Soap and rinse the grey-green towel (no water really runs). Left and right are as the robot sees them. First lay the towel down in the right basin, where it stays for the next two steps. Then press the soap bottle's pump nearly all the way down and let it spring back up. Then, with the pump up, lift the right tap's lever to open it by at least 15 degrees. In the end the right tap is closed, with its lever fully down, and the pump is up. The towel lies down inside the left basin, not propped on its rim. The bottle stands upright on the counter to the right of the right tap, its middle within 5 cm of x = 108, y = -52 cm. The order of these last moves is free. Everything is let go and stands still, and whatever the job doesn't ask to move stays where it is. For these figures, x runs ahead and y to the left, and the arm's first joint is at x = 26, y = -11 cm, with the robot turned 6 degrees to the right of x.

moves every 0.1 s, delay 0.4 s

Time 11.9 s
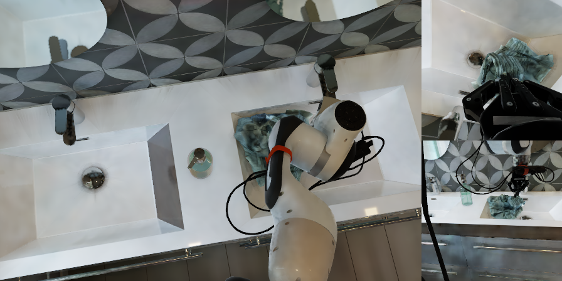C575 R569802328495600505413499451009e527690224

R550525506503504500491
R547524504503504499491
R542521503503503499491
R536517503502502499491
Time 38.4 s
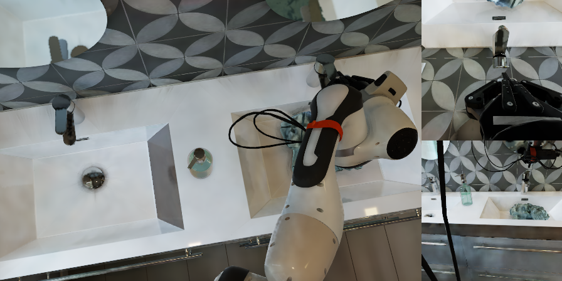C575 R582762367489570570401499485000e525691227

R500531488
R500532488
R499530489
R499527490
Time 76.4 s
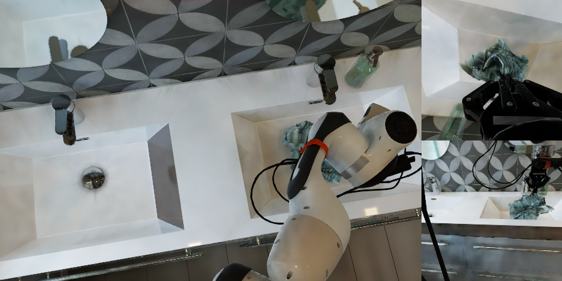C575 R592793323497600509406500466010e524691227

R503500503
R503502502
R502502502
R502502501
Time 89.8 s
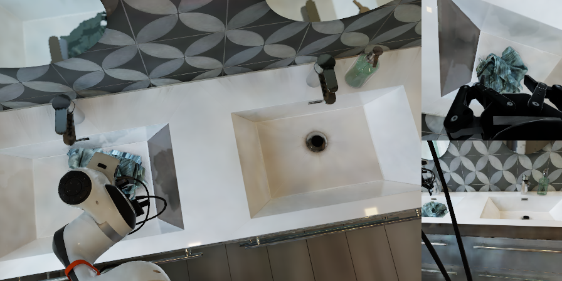C575 R429795292497599510410502456088e496678200

R494453497497500502500
R494466498497500502500
R493480499497500502500
R493492500497500502500
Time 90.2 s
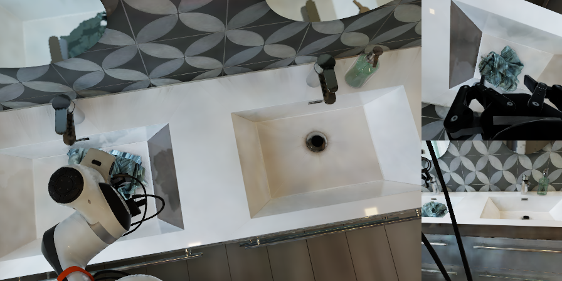C575 R429782291498599510410503457088e498676194

R493498500497500502500
R493500500497500502500
R493500500497500502500
R494499501497499501500
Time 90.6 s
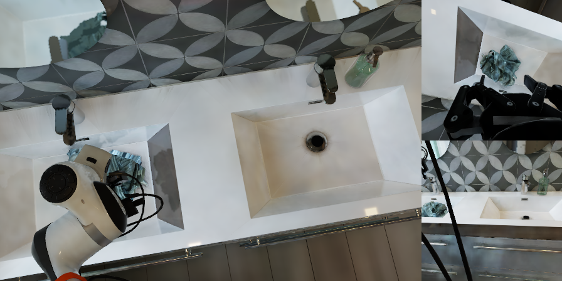C575 R430772291498599511410503457088e500675190

R495499503
R496500503
R497501503
R498502502
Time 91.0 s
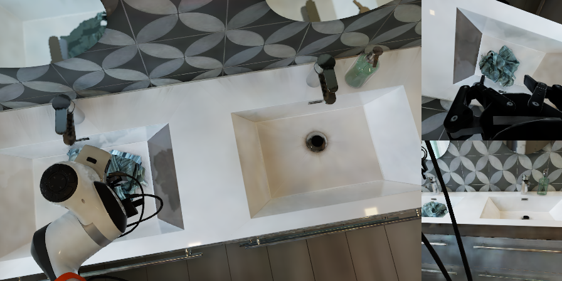C575 R429772290497600509410501457088e500675190

hold
hold
hold
hold
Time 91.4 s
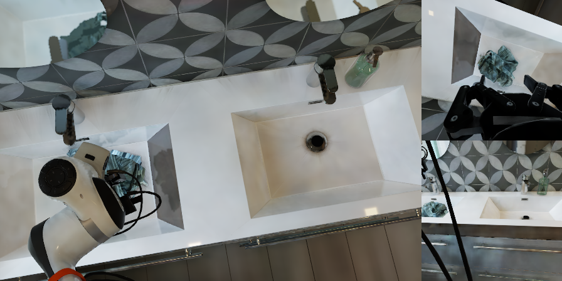C575 R428772291496600508410500457088e499676192

hold
R501499499
R501499499
R501499499
R501499499
R502499499
R502499499
R502499499
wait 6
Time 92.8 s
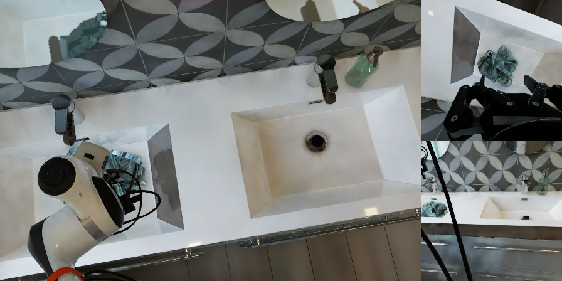C575 R428772291496600507410500456088e499676192

hold
hold
hold
hold
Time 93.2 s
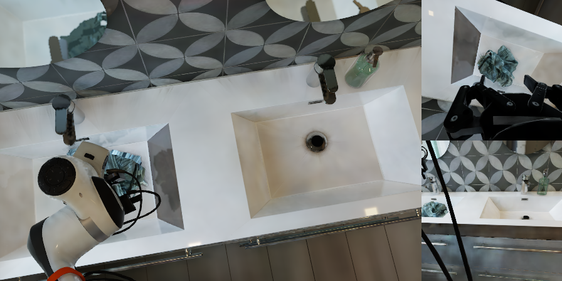C575 R428772291496600508410500457088e499676192

done
